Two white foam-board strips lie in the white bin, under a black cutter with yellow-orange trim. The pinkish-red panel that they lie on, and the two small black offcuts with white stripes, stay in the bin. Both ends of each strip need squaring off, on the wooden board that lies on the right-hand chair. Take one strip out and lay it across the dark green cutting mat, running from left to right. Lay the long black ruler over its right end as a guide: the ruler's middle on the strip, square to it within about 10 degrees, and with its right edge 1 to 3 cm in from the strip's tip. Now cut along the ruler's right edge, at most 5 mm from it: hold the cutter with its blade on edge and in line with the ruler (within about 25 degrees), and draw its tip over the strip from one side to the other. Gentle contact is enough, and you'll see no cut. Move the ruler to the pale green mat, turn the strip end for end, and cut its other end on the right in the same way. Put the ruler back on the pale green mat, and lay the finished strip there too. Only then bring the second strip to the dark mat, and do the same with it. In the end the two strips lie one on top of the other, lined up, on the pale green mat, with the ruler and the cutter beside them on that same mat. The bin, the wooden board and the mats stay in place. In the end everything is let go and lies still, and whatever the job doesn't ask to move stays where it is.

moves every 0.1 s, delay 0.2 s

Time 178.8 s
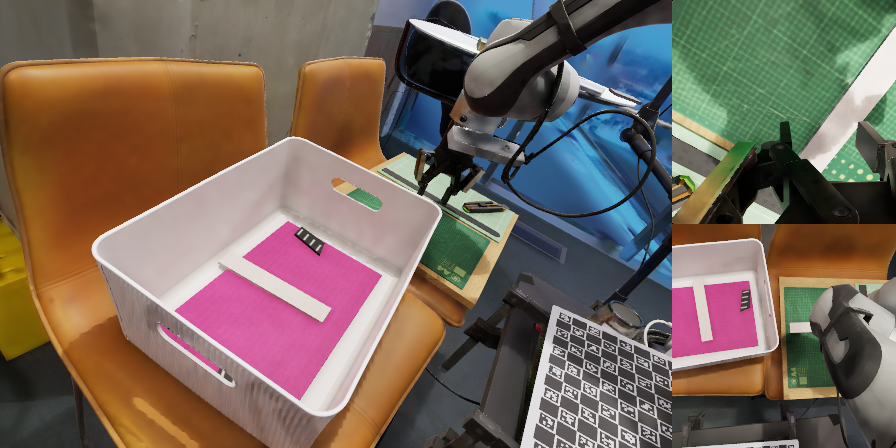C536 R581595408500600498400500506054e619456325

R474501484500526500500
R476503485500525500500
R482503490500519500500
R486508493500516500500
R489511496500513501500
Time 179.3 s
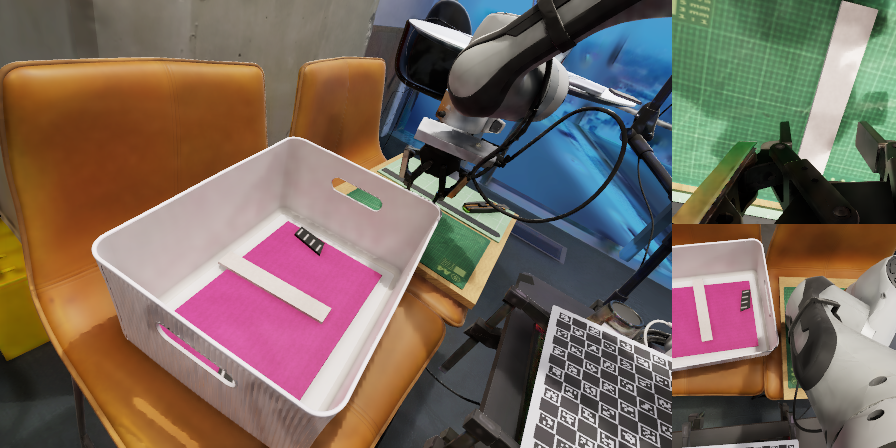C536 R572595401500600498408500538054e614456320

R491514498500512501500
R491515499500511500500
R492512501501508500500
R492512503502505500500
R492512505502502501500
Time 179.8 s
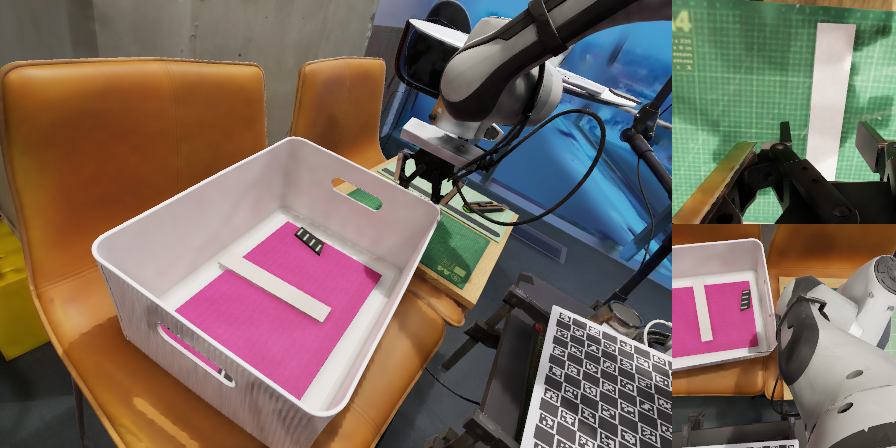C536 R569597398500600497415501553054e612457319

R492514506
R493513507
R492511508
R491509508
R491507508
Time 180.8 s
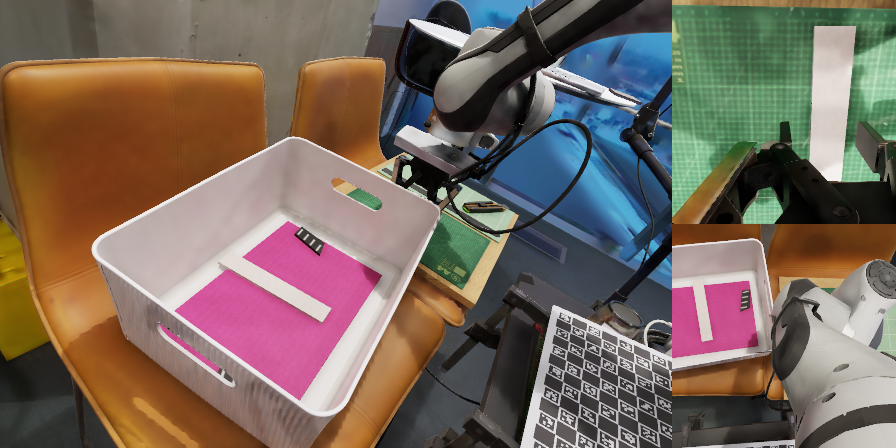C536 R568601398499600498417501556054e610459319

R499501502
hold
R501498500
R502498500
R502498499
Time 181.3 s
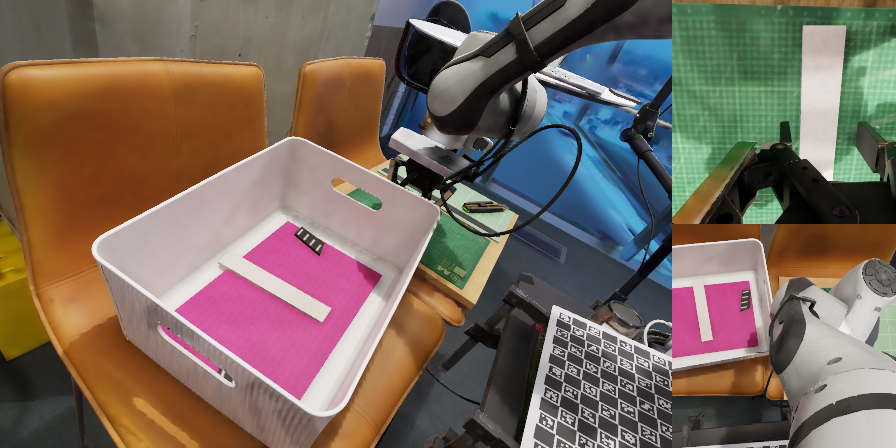C536 R567602399499600498417500555054e609461320

R501498499
R501498498
R501499498
R501499498
R501499498
R501499498
R501499498
R501499498
R501503497
R500506497
R500507497
R500509497
R500512498
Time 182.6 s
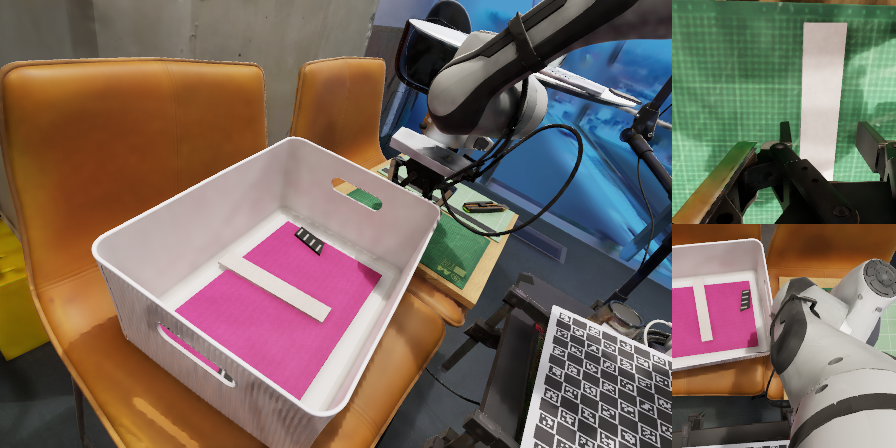C536 R567602400499600498417500555054e609461320

R499513498
R499514499
R498515500
R497512501
R496510502
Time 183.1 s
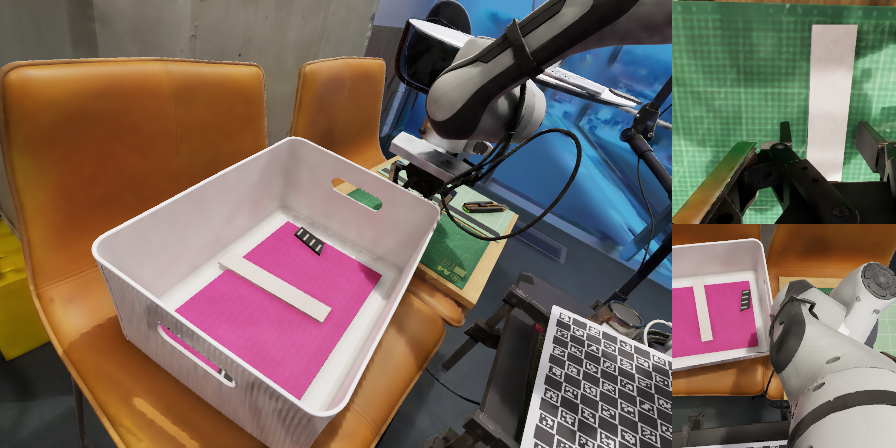C536 R568604399500600497417501555054e609462320

R496507503
R495506504
R495505504
R495506504
R496505503
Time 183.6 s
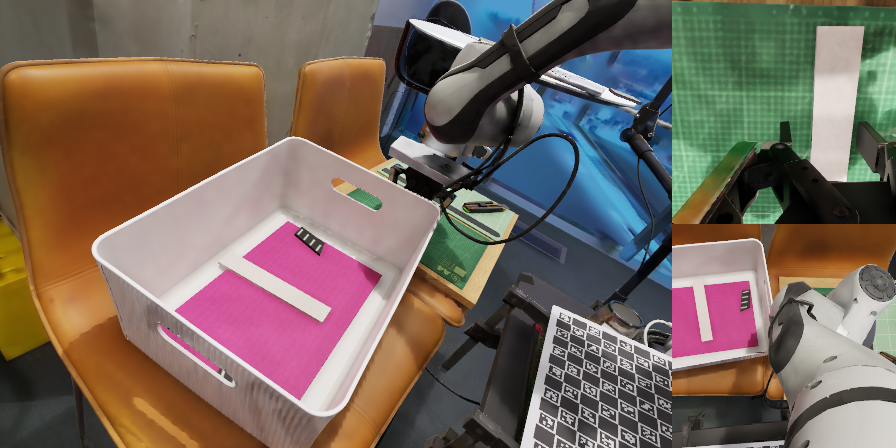C536 R568606398500600497417501555054e608463320

R497505503
R499503503
R500501503
R500501502
R500501502
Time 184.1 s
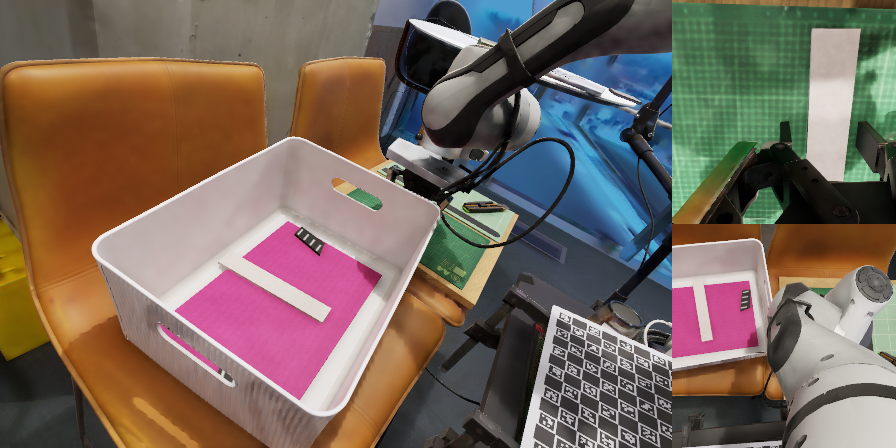C536 R567607398499600498417500555054e608464321

hold
hold
hold
R500500500500500500460
R500500500500500500460
R501500500499500500460
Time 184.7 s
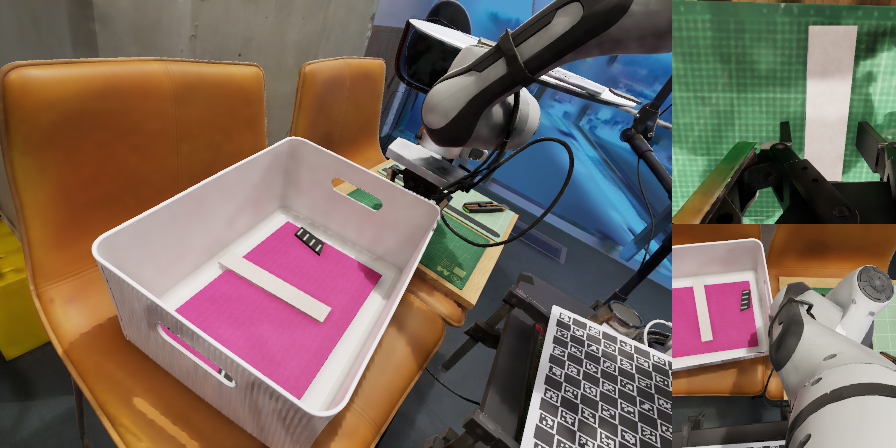C536 R567607399499600498417500555053e608464321

R502502498499500499460
R504502497499500499468
R504502496499500499470
R504502496499500499470
R504502496499500499470
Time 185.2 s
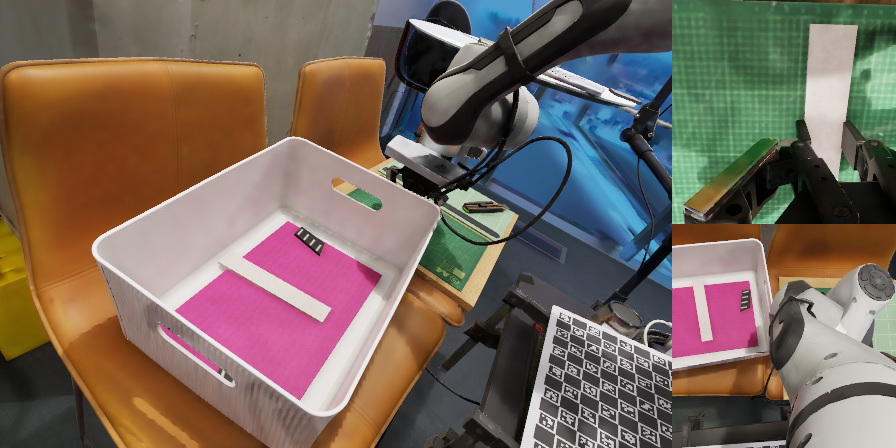C536 R566606400498600499417499555030e608464321

R504502496
R504502496
R504502496
R504502496
R504502496
R504502496
R504502496
R504502496
R504502496
R504502496
R504502496
R504502496
R504502496
R504502496
R504502496
R504502496
R504502496
R505489498499498499490
R506476500499496499490
R511464507499489499490
R513453515500482500490
R515452524501477501490
R516455530502474502490
R517464534502473502490
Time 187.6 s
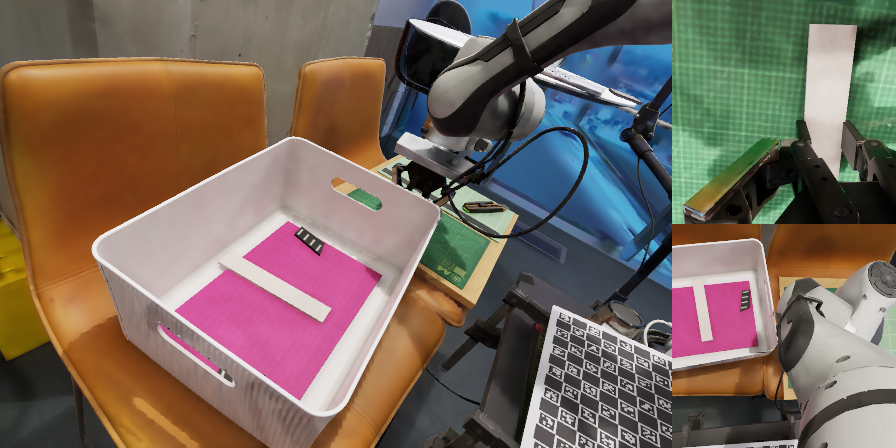C536 R570603401500600497411502546030e610462322

R516472537502472502490
R515478539502472502490
R514482542502472502490
R513484545502472502490
R513487547502472502490
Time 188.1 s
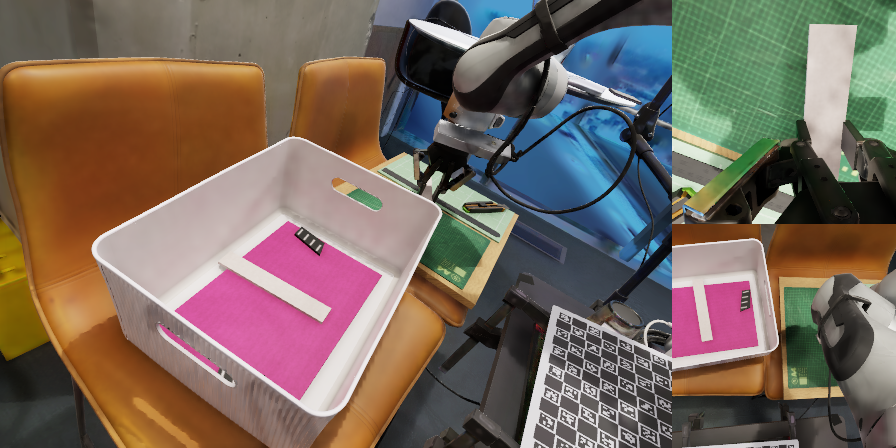C536 R580596412500600496401501514030e618460326

R513489549503472502490
R513490550503472502490
R514490550503472502490
R514489551503471501490
R514489551503471501490
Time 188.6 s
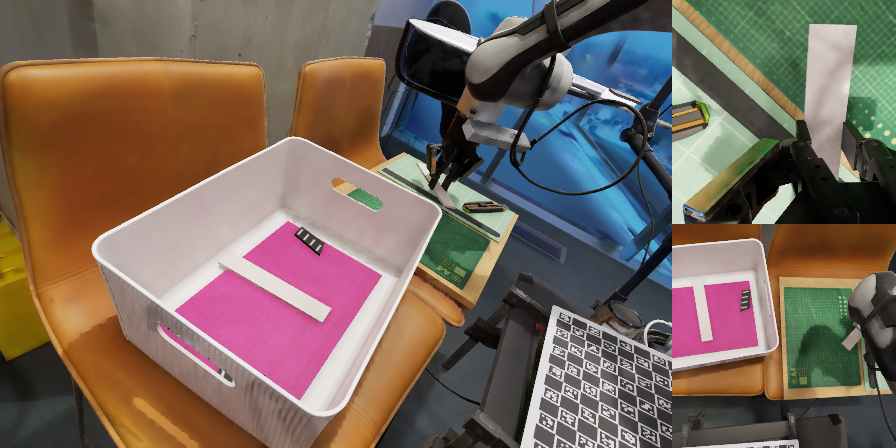C536 R590595424499600495402498480030e624464333

R513490551504472501490
R512492550504472502490
R512494550504472502490
R510500547504472501490
R509504544504472501490
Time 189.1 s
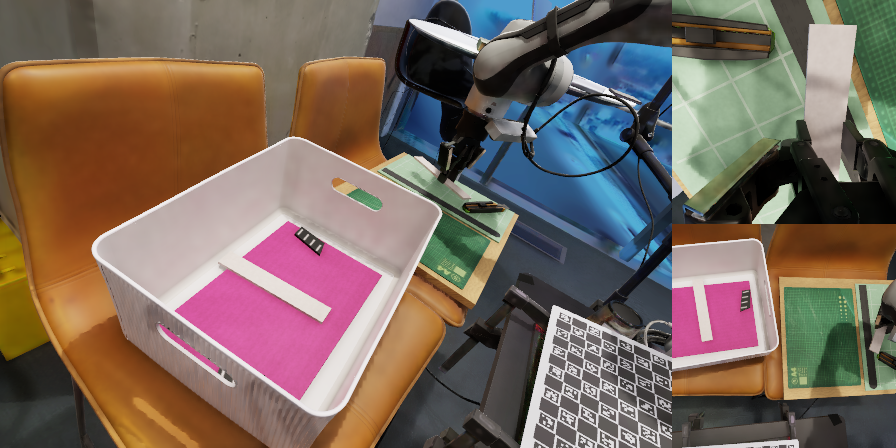C536 R599596438499600495415496447030e631472340

R502502535504480501490
R498505529504484501490
R495505525504486500490
R494505522504487500490
R494503521504489500490
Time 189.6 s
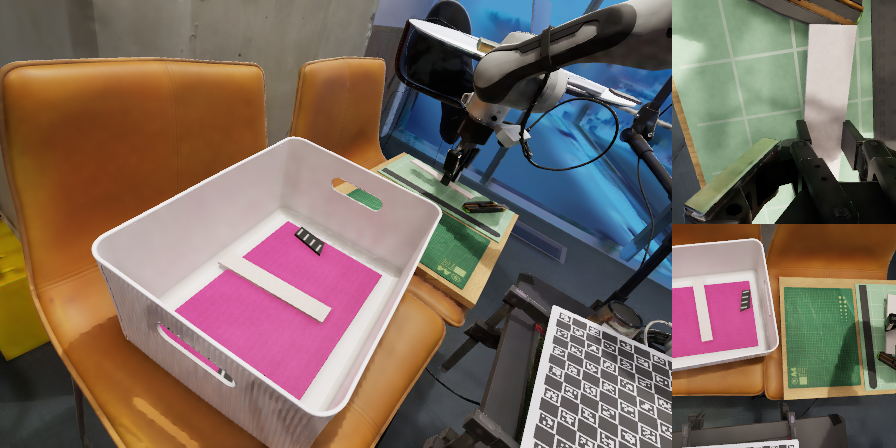C536 R604601446499600494433495426030e635483345

R494498519504492500490
R495496518504495500490
R494497517504497500490
R493498516504498500490
R493496515504498500490
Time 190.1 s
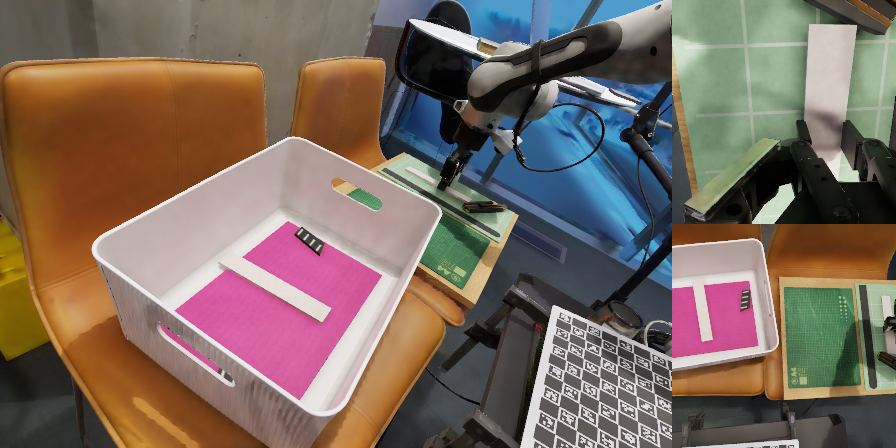C536 R604606447499600494441495420030e635488347

R493497515504498500490
R493500515505498500490
R493500515505498500490
R493500515505498501490
R493500515505498501490
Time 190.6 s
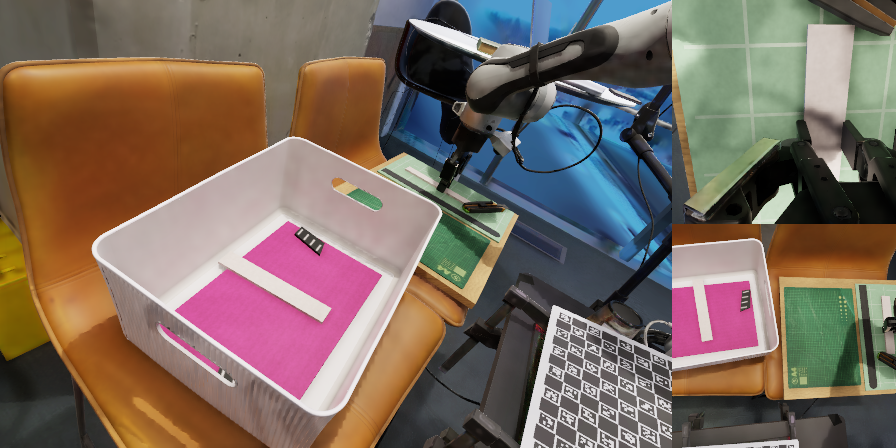C536 R604607448499600494441494419030e636490347

R493500515505499501490
R493500515505499500490
R492500515505499500490
R492500515505499500490
R492500515505499500490
R492500515505499500490
R492500515505499500490
R492500515505499500490
R493500515505499500490
R493500515505499500490
R492500515505499500490
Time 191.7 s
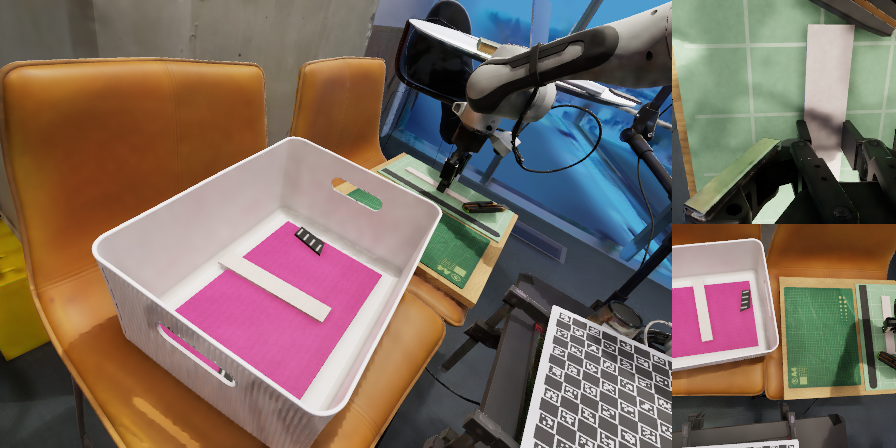C536 R605607448499600493442494419030e636490347

R492496515505499500490
R492492515505499500490
R493495515505499500490
R493498515505499500490
R492500515505499500490
R492500515505499500490
R492500515505499500490
R492500515505499500490
R492500515505499500490
R493500515505499500490
R492500515505499500490
R492500515505499501490
R492500515505499501490
R492500515505499501490
R492500515505499501490
R492500515505499500490
R492500515505499500490
R492500515505499500490
R494492515505499500490
R496484515505499500490
R496477515505499500490
R496470515505499500490
R496471515505499500490
R495472514505499500490
R495480512505499499490
R495487510504499499490
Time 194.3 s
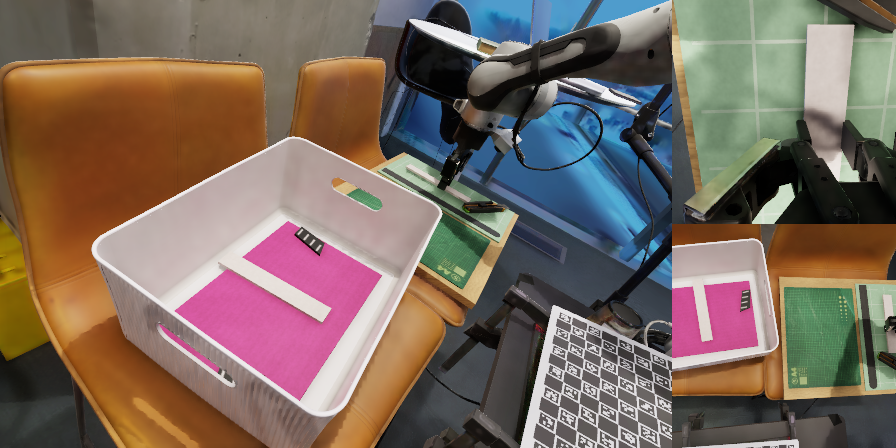C536 R605605449499600494442495419030e636490347

R496492509504499499490
R495495509504499499490
R495495510504499499490
R495495511505499499490
R494495513505499500490
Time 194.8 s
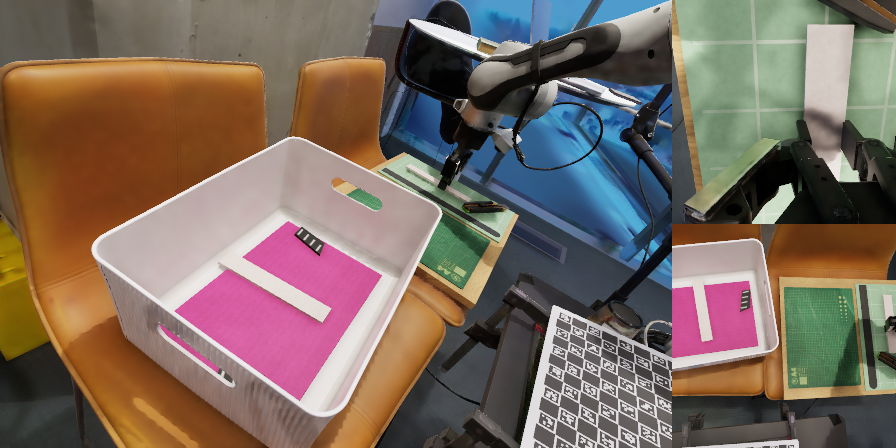C536 R605606448499600494442494419030e636490347

R494494514505499500490
R494497514505499500490
R494500514505499500490
R494500514505499500490
R494499514505499500490
R494499514505499500490
R494499514505499500490
R494499514505499500490
R494499514505499500490
R494499514505499500490
R494499514505499500490
R494499514505499500490
R494499514505499500490
R494499514505499500490
R494499514505499500490
R494499514505499500490
R494499514505499500490
R494493514505499500490
R494486514505499500490
R494481514505499500490
R494475514505499500490
R494475514505499500490
R494476513505499500490
R494478512505499500490
R495479511505499499490
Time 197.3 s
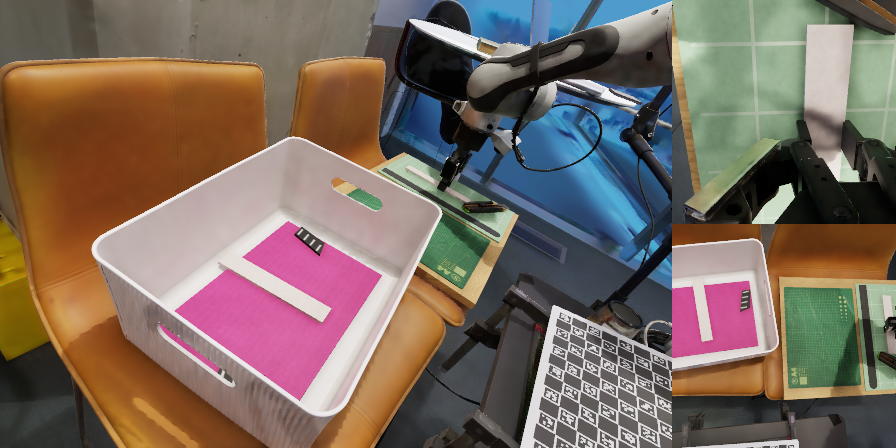C536 R605606448499600494442494419030e636490347

R495480511504499499490
R495480511504499499490
R494482510504499500490
R495488507503500500490
R497495503
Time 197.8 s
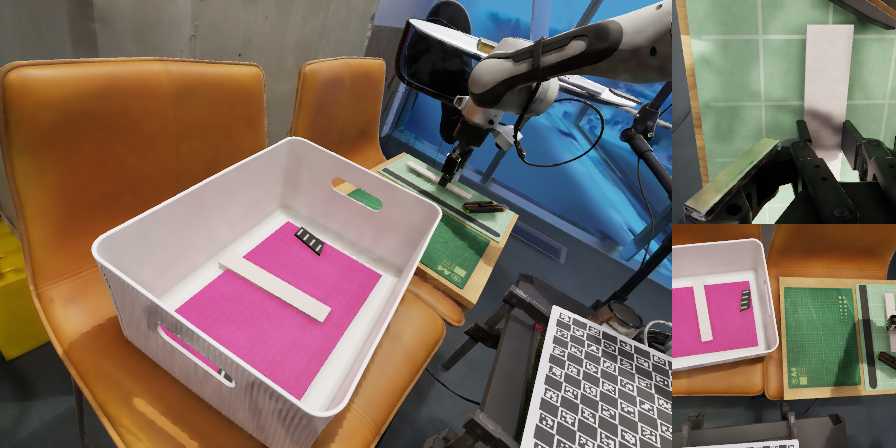C536 R604603450499600496442496418030e636489347

hold
R501504499
R501504499
R501503499
R501502499
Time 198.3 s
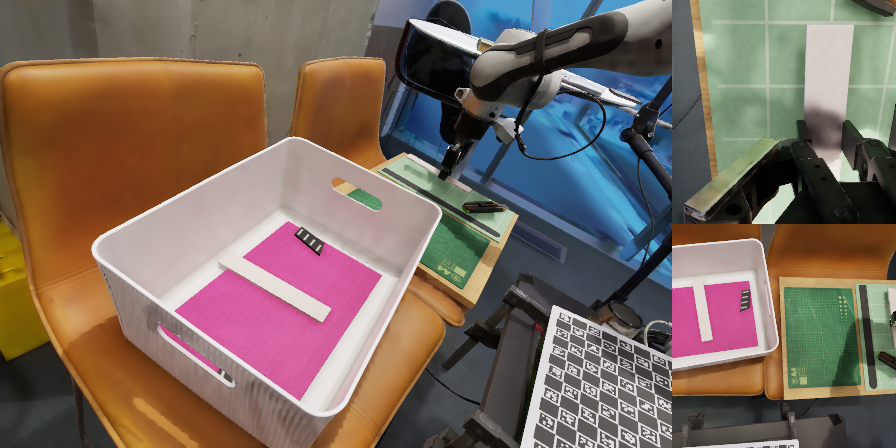C536 R603600452499600498443498418030e636488347

hold
hold
hold
hold
hold
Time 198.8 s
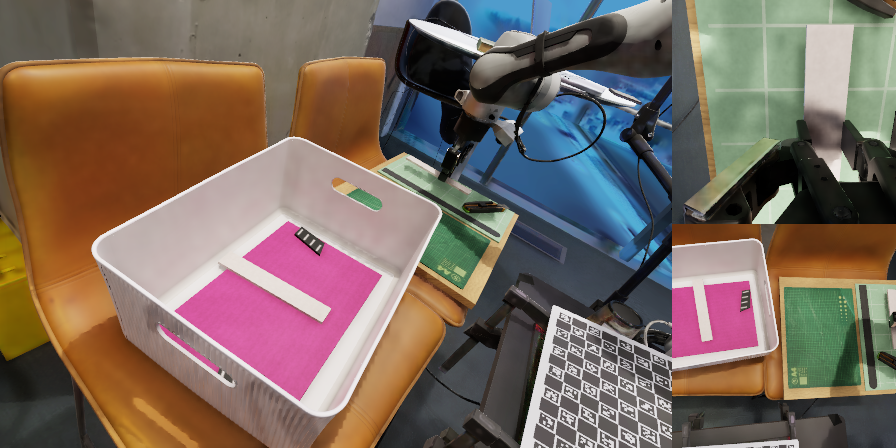C536 R603601451499600498442498418030e636488347

R500504501
R500508501
R500509501
R500512501
R500513502
R500513502
R499513503
R499513504
R499510504
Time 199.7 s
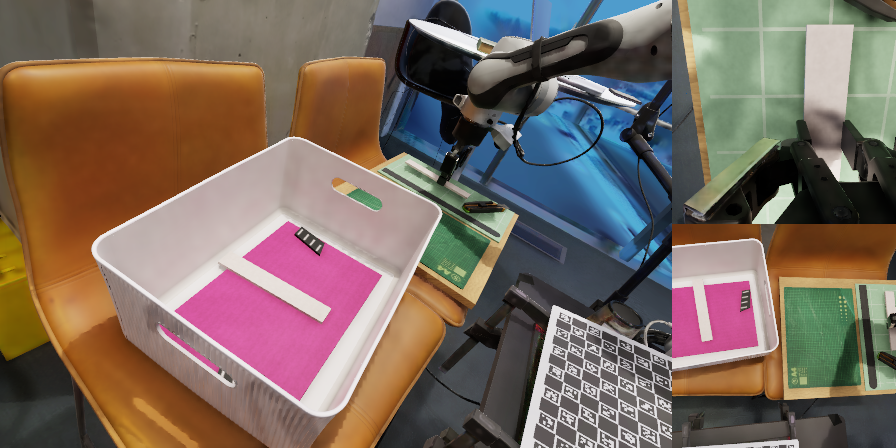C536 R604604450500600497442498418030e636489347

R499507505
R498505506
R498503506
R498503506
R499503505
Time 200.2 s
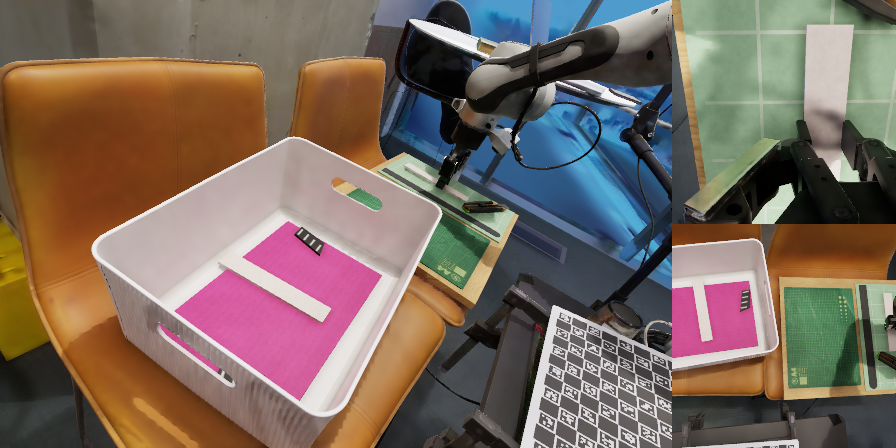C536 R604606450500600497442498418030e636490347

R499503504
R499502503
R500501501
hold
hold
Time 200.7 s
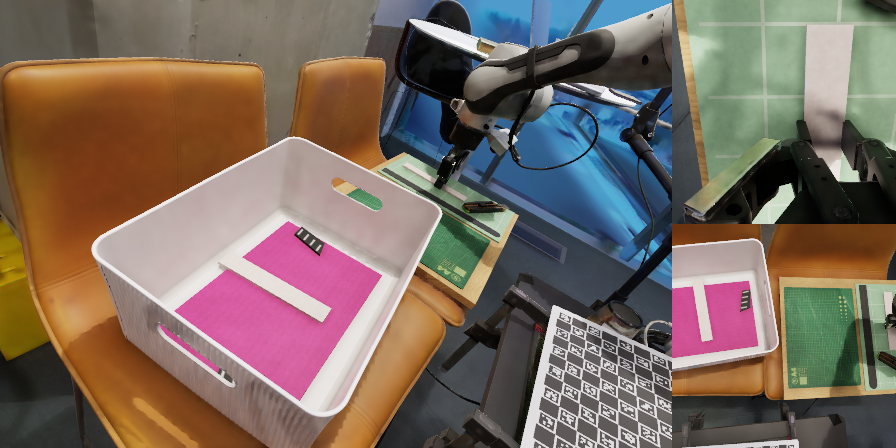C536 R603607452499600498442498418030e635492347

hold
R501499498
R501499498
R501499498
R501499498
R501499498
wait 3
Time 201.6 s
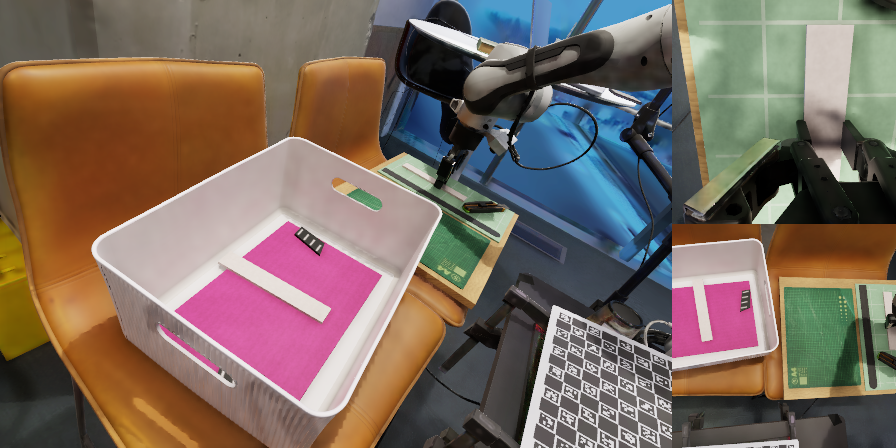C536 R603607452499600498442498418030e635493347

hold
R500499500500500500514
R500499500500500500512
R500499500500500500512
R500499500500500500506
hold
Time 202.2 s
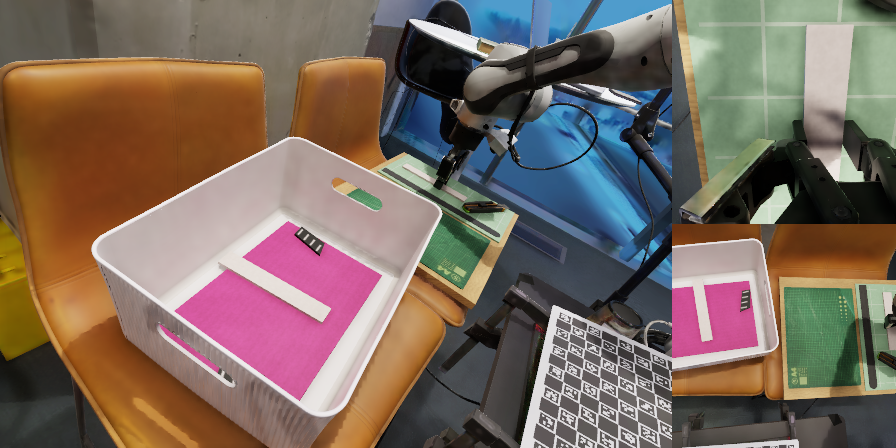C536 R603607451499600498442498418038e635492347

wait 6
R497486497
R495473494
R483461479500499500500
R472454463
R463452448499498499500
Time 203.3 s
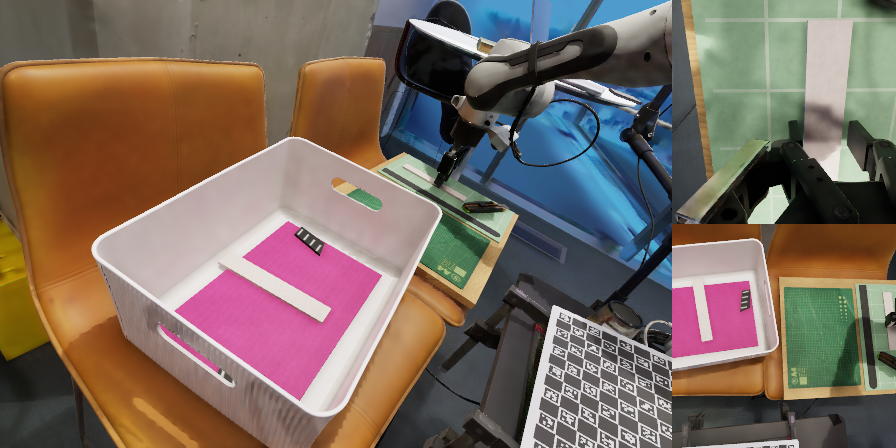C536 R603603452499600499442498418042e635490347

R458453440
R459455437501498499500
R463457437
R466458438502498499500
R467458439502498499500
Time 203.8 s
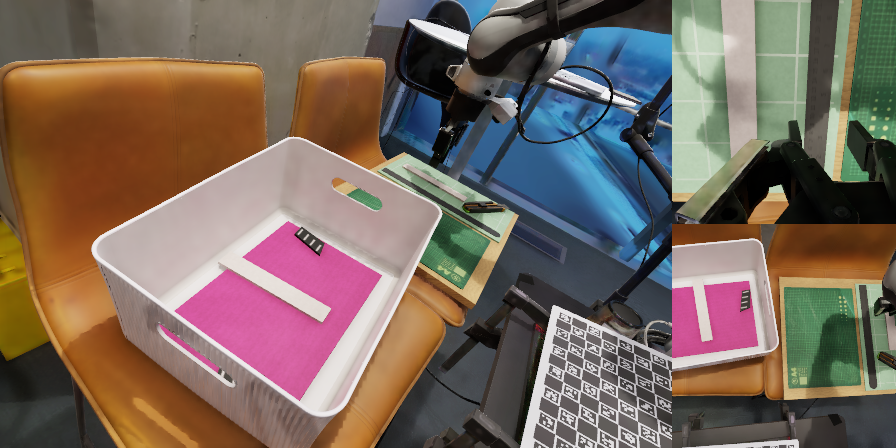C536 R587586438499600497445497417042e630471339

R466459441502498499500
R465460441503498499500
R468467446503498499500
R471473451
R474478456
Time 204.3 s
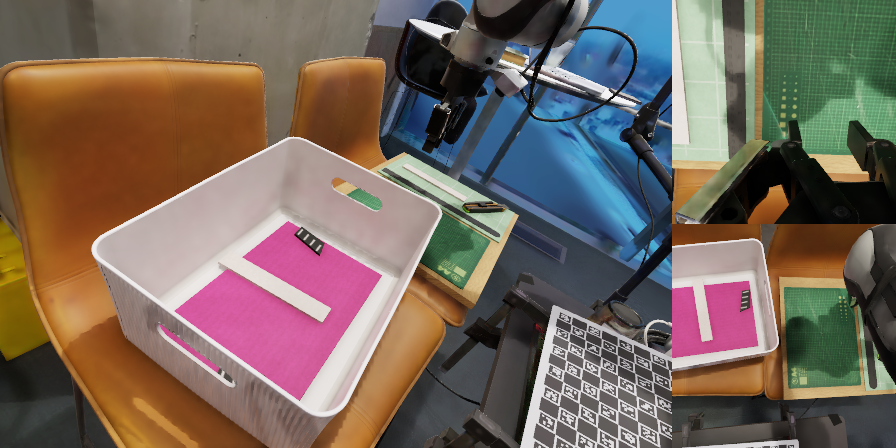C536 R572570419501600497447498415042e626454327

R484486469
R484489470502499500506
R481489469502498500506
R476488464502498500506
R480490470
